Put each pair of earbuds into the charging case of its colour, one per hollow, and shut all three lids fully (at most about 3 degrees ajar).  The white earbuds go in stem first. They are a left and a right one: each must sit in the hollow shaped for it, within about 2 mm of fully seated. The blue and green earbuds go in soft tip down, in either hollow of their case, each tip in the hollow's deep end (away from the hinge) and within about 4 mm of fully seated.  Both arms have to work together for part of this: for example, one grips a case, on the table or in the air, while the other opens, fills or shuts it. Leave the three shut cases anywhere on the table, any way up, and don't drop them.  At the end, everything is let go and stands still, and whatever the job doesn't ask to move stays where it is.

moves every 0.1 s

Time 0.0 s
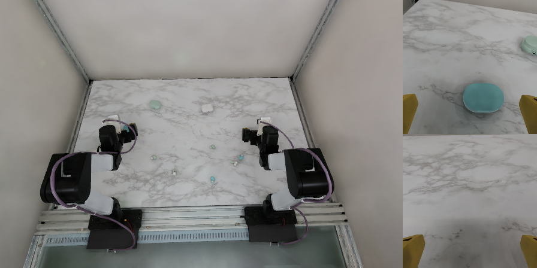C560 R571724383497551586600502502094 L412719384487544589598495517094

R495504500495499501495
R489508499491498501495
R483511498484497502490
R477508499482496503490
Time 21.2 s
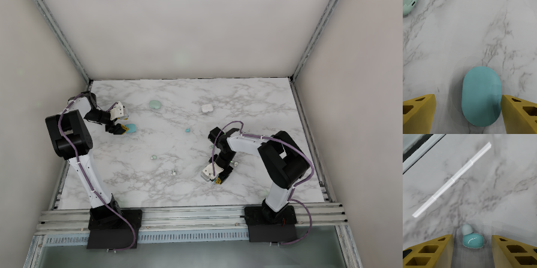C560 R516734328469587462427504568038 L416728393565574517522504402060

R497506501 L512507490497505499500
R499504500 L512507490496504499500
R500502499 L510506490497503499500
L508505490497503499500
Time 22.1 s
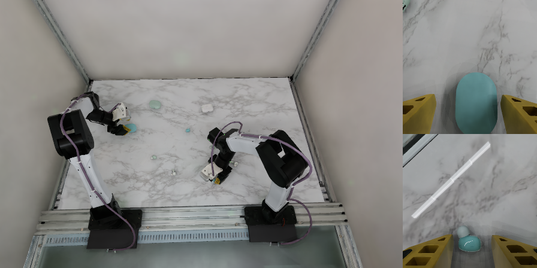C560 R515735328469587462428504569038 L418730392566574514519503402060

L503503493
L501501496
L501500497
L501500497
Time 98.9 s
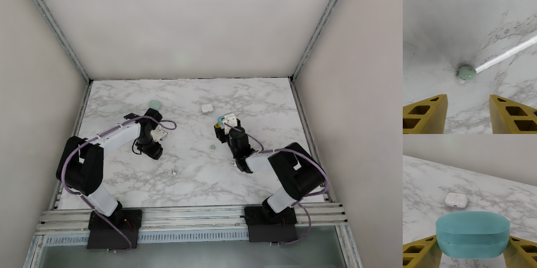C560 R533710385478533592596489527058 L450726352503600500585498447038

R534535502486503504490 L498508504
R531540504486503504490 L498506502
R529547506485503504490 L499503500
R523544507486502505490
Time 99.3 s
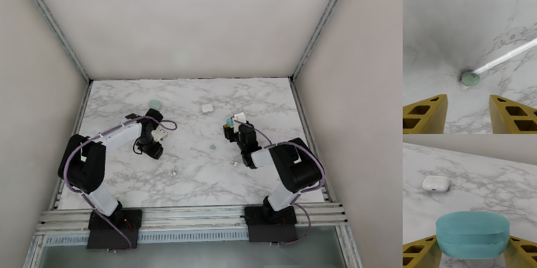C560 R544721388481544588597494524058 L450728353501600501585499448038

R518535507490502505490
R512524508494501506490
R509519507496501505490
R509515507498501505490
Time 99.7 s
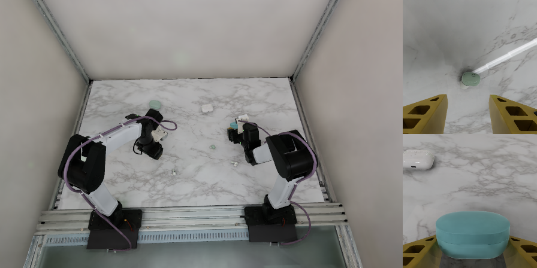C560 R549730389481553583597499523058 L450728353501600500585499448038

R505506507501502504490
R503503506502502504490
R501503505503501503490
R502504504503502503490
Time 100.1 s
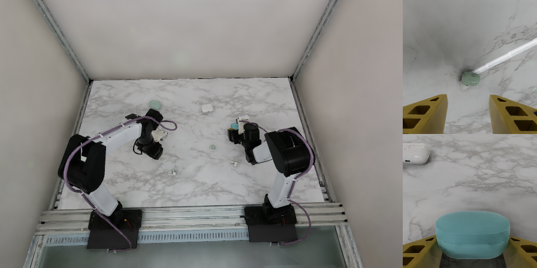C560 R549733390480554582597501524058 L450728353501600500585499448038

R503506504503502503490
R503505504503502503490
R504505504503502502490
R504504503503502502490
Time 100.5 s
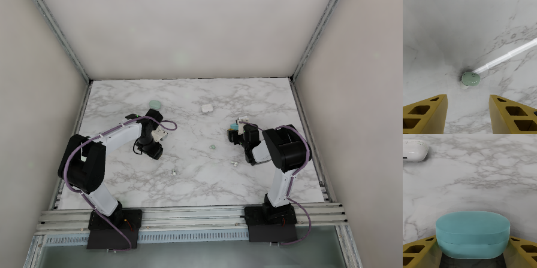C560 R549735391479553582597502524058 L450728353501600500585499448038

R504504501502502502490
R504503500
R504504499
R504504499
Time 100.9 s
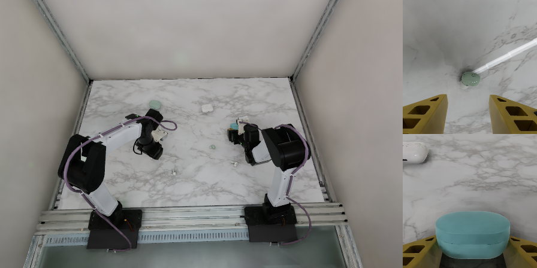C560 R549735391479551583597502524058 L450728353501600500585499448038

R504503499
R504503499
R503504498
R502503497
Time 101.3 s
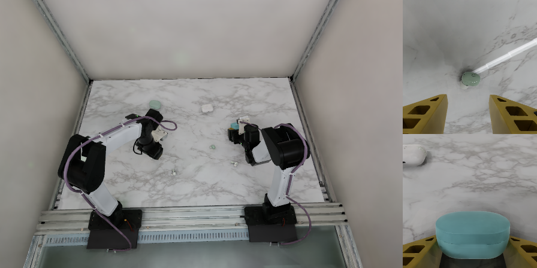C560 R550735392479550584597503523058 L450728353501600500585499448038

R502503497
R502503497
R502503497
R501503497
R501503497
R501503497
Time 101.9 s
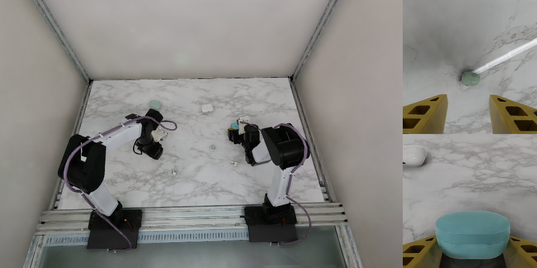C560 R550735392479550584597503523058 L450728353501600500585499448038

R501503497
R501503497
R501503498
R501503498
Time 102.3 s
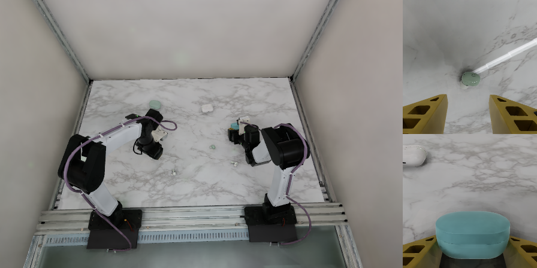C560 R550735392479550584597503523058 L450728353501600500585499448038

R501503498
R501503498
R501503498
R501503498
R501503498
R501503498
R501503498498501499517
R501503498498501499517
R501503498498501499516
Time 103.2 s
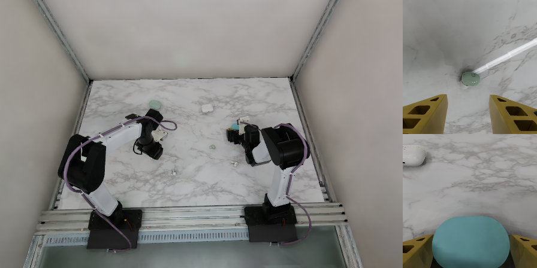C560 R550735392479550584597503522073 L450728353501600500585499448038

R500503498
R500503498
R501503498
R503495491 L499504500500504500500
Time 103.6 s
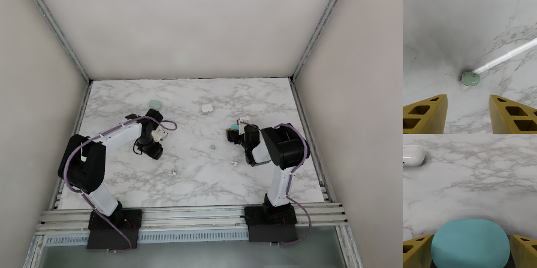C560 R550735391480550584598503522073 L450728353501600500585499448038

R504488484 L499507500501508499500
R503475479 L499513501501510499500
R501462482 L501516505502512498500
R498461493504498501500 L502512509504510498500
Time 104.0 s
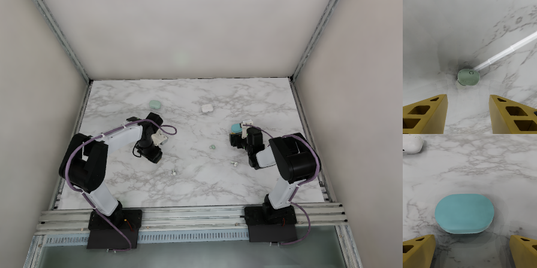C560 R553733384483557581598502520073 L449732350500600497582499443038

R492466502503492497500 L503511511505507498500
R486479505499487492500 L504511512505505497500
R481486508496481488500 L504508512505503497500
R476480516499477487500 L503505511504502498500
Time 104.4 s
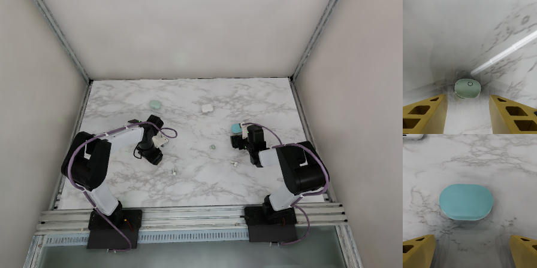C560 R554731380484566574597496525073 L449736350500600497580498439038

R471478519500474487500 L503501511505502498500
R470481516500472488500 L503500511504502498500
R469485514499471488500 L503499510504502498500
R469489513498470489500 L502499509504502498500
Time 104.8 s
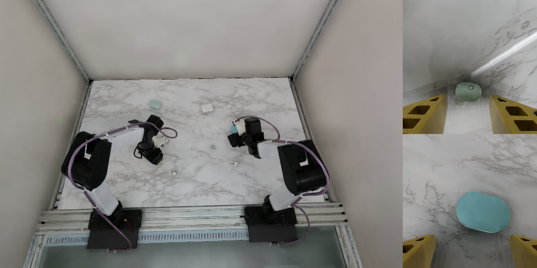C560 R549730382479574565588486545073 L449736351500600499579499439038

R469493511498470490500 L502499508503502498500
R469495509497469490500 L502499506
R469494507497468492500 L501499504
R468495505496468493500 L500499502
